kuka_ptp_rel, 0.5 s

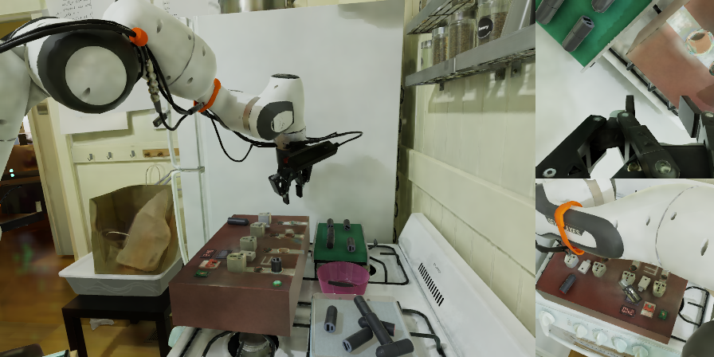R joints -12 29 37 -92 -6 132 -80, 691 272 180, 18 29 -94, -96 -16 -24, 44. Camera 278 -530 420, 38 90 -20, 92 -39 -4

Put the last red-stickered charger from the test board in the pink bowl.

PTP_REL {A1 1.72, A2 -8.69, A3 4.43, A4 -7.63, A5 -2.56, A6 -10.33, A7 -14.39}
GRIP(43.9)
